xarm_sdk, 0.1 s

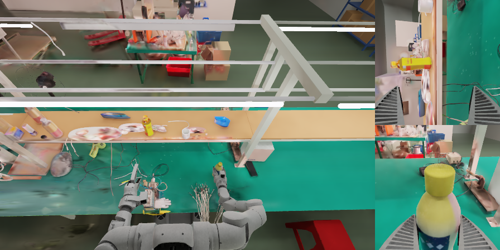R 552 -348 169, 86 -9 -49, -10 -99 0, 74. L 372 247 547, 94 -3 -33, -33 2 -94, 119. Camera -59 -32 1576, 62 -3 -79, -3 -100 2
right.set_servo_cartesian([552.0, -348.2, 169.4, 180.0, -60.4, -5.8])
right.set_gripper_position(522)
left.set_servo_cartesian([371.8, 246.5, 546.6, -109.4, 0.3, -92.1])
left.set_gripper_position(846)

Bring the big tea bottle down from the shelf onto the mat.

right.set_servo_cartesian([549.9, -348.2, 152.4, 180.3, -60.1, -6.5])
right.set_gripper_position(478)
left.set_gripper_position(844)
